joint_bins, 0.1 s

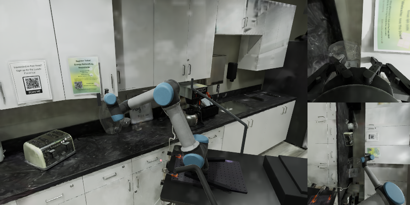R joints -189 -63 91 -184 -136 -73, 721 -160 457, 52 -81 -27, 14 -23 96, 85. Camera 41 1129 901, 22 -92 -32, -97 -23 0

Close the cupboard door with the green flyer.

123 131 123 128 137 124 254
